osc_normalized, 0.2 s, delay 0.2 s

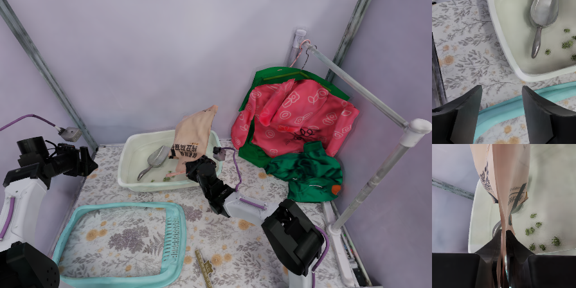R 458 35 200, 93 32 -18, 7 -64 -77, 5. L 438 397 256, 80 -22 -56, -25 -97 1, 48. Camera -54 -48 873, 67 -3 -74, -5 -100 -1

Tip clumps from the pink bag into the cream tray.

[-0.029, -0.012, 0.065, 0.094, 0.097, 0.058, 1.00, 0.000, 0.000, 0.000, 0.000, 0.000, 0.000, -0.13]
